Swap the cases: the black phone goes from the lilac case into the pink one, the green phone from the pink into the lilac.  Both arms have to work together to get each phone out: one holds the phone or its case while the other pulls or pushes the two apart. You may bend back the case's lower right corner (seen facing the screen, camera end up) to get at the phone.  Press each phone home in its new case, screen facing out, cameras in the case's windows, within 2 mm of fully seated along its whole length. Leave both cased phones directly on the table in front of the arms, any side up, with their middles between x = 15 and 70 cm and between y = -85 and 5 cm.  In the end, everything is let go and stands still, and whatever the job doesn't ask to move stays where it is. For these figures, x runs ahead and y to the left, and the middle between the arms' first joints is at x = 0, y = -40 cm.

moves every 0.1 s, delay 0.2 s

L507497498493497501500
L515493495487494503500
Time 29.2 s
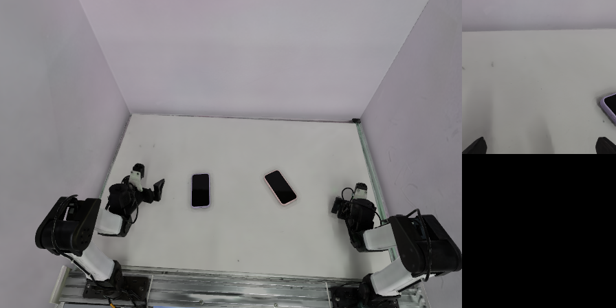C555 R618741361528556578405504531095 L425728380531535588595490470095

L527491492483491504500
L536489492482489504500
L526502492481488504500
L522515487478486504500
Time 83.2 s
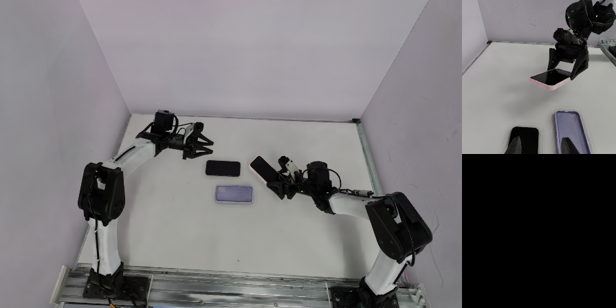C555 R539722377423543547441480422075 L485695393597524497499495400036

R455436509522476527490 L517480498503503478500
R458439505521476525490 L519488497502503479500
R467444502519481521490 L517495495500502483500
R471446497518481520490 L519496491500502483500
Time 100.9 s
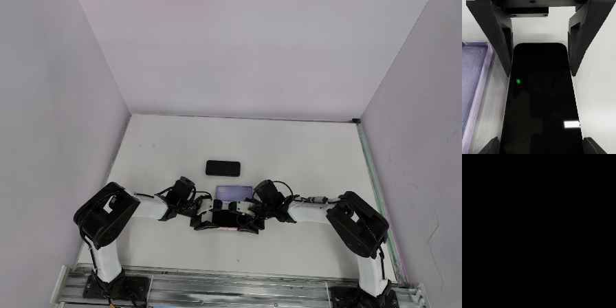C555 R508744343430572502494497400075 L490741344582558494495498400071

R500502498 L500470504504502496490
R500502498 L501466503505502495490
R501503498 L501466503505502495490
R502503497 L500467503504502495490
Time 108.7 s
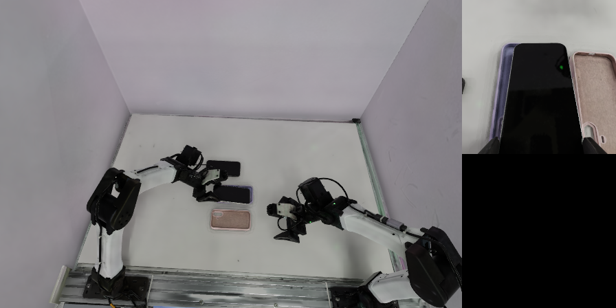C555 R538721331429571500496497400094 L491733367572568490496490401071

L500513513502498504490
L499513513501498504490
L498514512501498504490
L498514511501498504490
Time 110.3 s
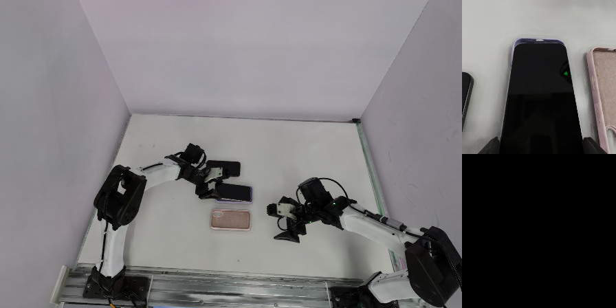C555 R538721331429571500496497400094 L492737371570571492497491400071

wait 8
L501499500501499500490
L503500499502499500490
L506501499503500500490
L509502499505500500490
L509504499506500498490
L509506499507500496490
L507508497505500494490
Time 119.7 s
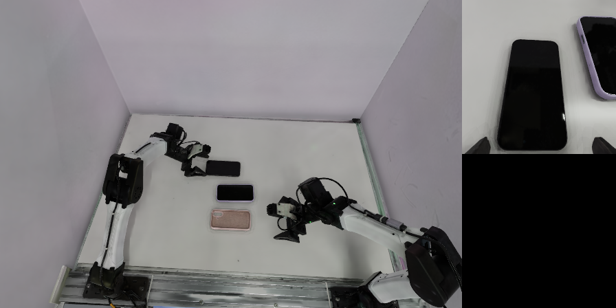C555 R538721331429571500496497400094 L476738400579562494496496400089

L502491502503502499500
L501491502503502500500
L501491502503502500500
L501492502503502500500
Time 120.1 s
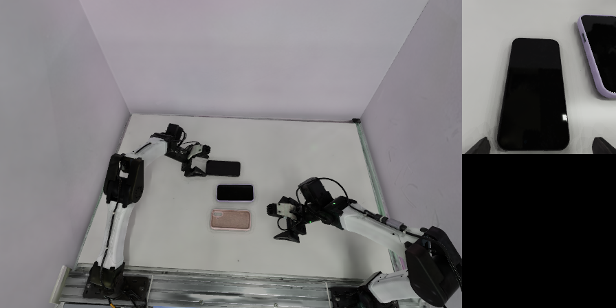C555 R538721331429571500496497400094 L476739400579561493495495400089

L501494501
L500497499
L500498498
L500499498
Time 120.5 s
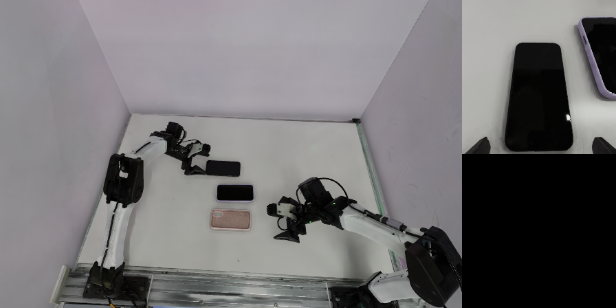C555 R538721331429571500496497400094 L477738401579561494494499400089

hold
hold
hold
L505503502501500499500
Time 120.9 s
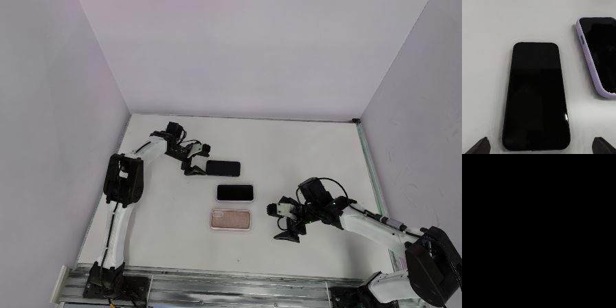C555 R538721331429571500496497400094 L476738401579561493493498400089

L508507503502499498500
L509508504503499498500
L510511503503499498500
L509514500
L510515498
L511515497499499499500
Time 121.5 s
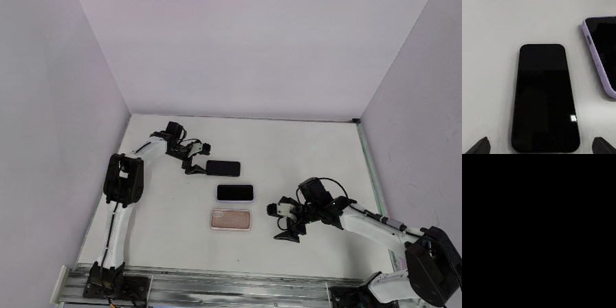C555 R538721331429571500496497400094 L477738403580560496494502400089

L511518495
L510521494
L508519494
L507517495
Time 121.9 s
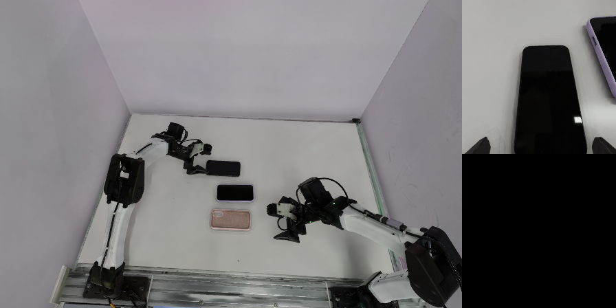C555 R538721331429571500496497400094 L478738404581559498494505400089

L505517494497500500500
L505517493496500500500
L505518493496500501500
L504517493496500501500
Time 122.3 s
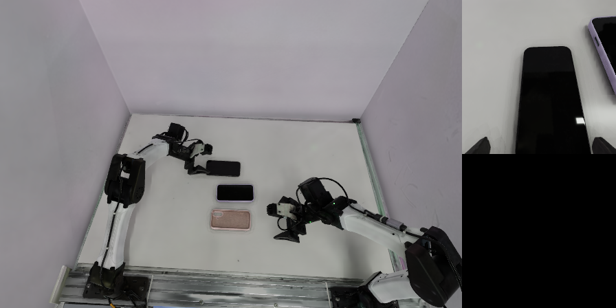C555 R538721331429571500496497400094 L479739404581558499495506400089

L504515493496500501500
L502510495
L501503499
L500498502
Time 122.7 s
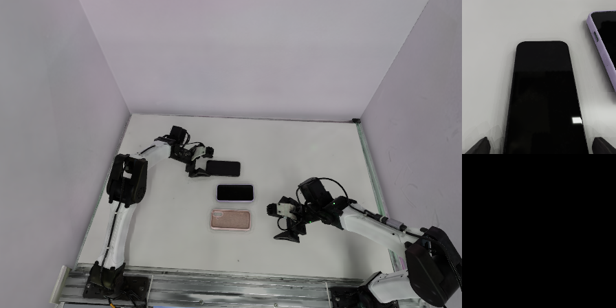C555 R538721331429571500496497400094 L480743402581559497494503400089

L500497502
L499498502
L499498501
L499498501
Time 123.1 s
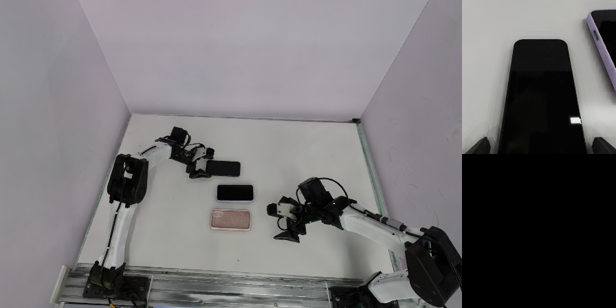C555 R538721331429571500496497400094 L480744402581559496494501400089

L499498501
L499498501
L499498501
L499498501
L499498501
L500498501
L499498501
L500498501
L500498501
L500498501
L500498501
L499498501
L500498501501500500460
L500498501501500500460
L500498501501500500460
L500499501501500500460
L500499501501500500460
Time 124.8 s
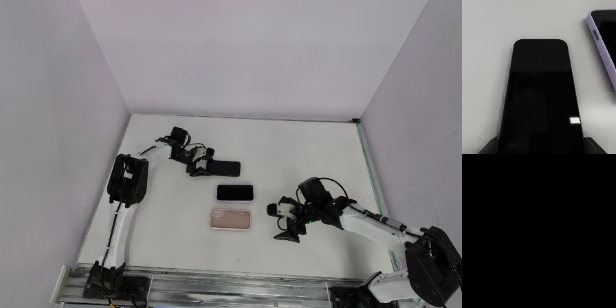C555 R538721331429571500496497400094 L480744402581559496494501400071

L500498501501500500460
L502487502502500499490
L505476504503501497490
L505464503503501498490
L505453502504501498490
L499447492504501498490
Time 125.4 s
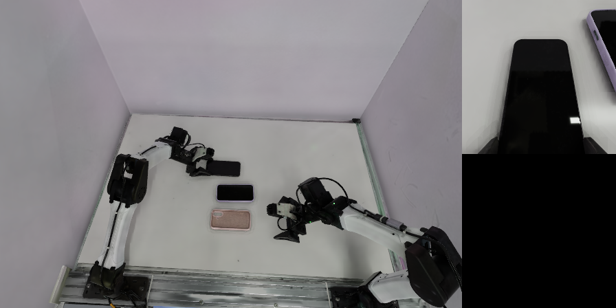C555 R538721331429571500496497400094 L480744402581559496494501400071

L493445483505501497490
L489454469503501498490
L486468459501501500490
L490482462
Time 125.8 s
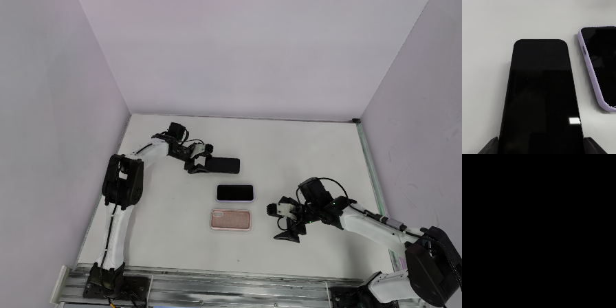C555 R538721331429571500496497400094 L479733399580559497495503400071

L490489463501501501490
L491490464502501501490
L492490468503501501490
L493488467504501501490
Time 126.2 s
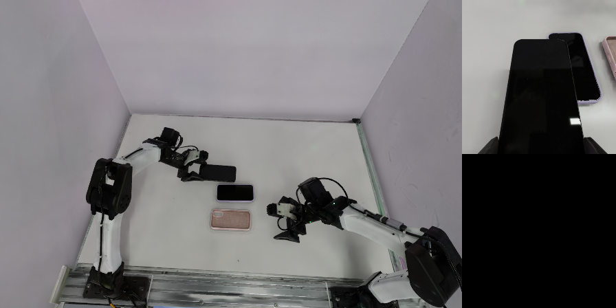C555 R538721331429571500496497400094 L475729386579561495494499400071

L494488467505501500490
L494492469504500500490
L496494465503501501490
L498495464503501501490
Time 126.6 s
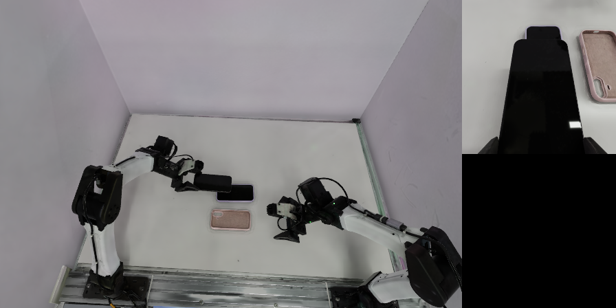C555 R538721331429571500496497400094 L470728374577564495495498400071

L499497467502501501490
L500499464501500501490
L501500467501499501490
L501503467
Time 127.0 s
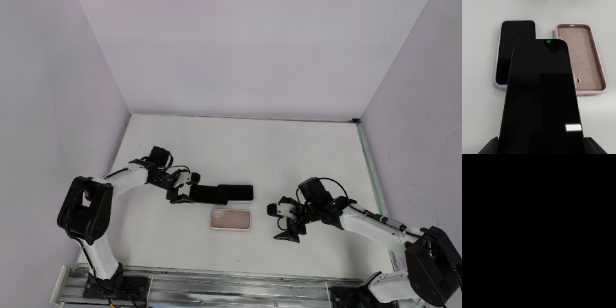C555 R538721331429571500496497400094 L468727362575566495494499400071

L504503471500499501490
L506503480500499501490
L507504485
L506505488
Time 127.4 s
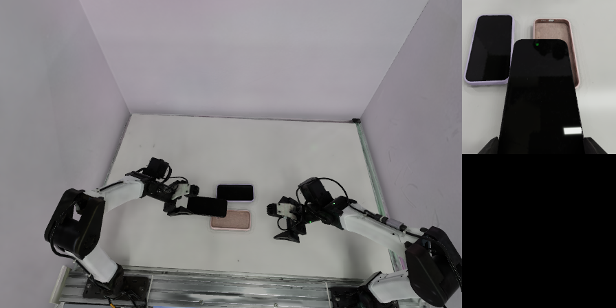C555 R538721331429571500496497400094 L467729351573568495494498400071

L505504490500498500490
L506503494
L508502497
L509503498
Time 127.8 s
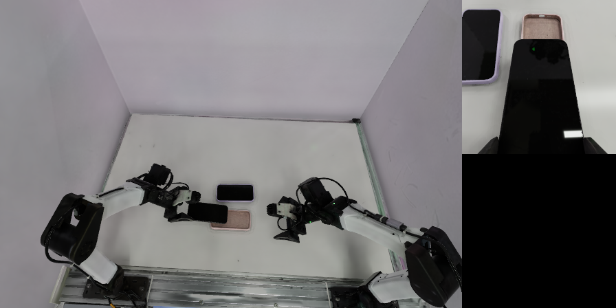C555 R538721331429571500496497400094 L468730347572569494494497400071

L509505497
L509505497
L507503499
L506501501
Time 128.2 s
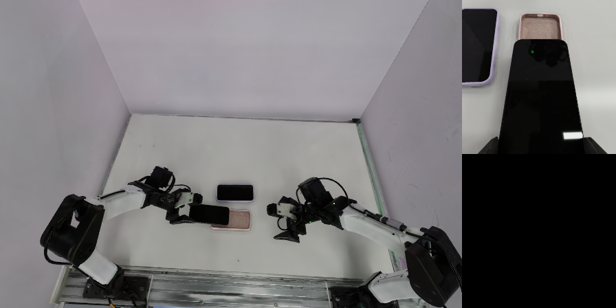C555 R538721331429571500496497400094 L469732346571570495495498400071

L504500501
L504501500
L504501500
L503501499
